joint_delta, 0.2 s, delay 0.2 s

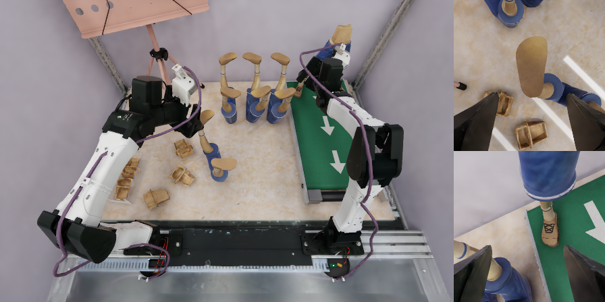R joints 3 111 86 7 8 29, 586 -283 204, 95 -10 -31, -23 -87 -43, 80. L joints -18 75 81 -42 21 15, 330 146 289, 60 -58 -55, -69 -72 0, 73. Camera -117 19 860, 50 3 -87, 0 -100 -4

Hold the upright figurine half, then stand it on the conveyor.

R500500500500501500501 L489527482525488501501
